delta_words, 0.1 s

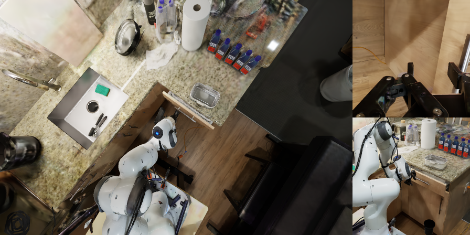R -4 1041 123, 31 86 40, 44 -50 74, 50. Camera 1082, -1 99 10, 100 1 0

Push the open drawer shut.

R right 35 down 6 away 56 tipaway 6 cw 2 tipright 2 open 1
